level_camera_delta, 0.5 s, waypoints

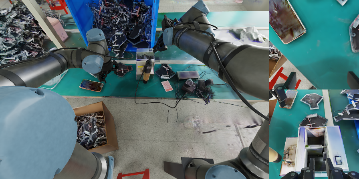R 111 539 608, -64 77 3, 5 0 100, 23. L -181 626 448, 0 100 -1, 68 1 73, 87. Camera 738, -3 87 50, 100 4 0

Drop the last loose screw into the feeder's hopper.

R508494500500500500565 L500486501500500500501
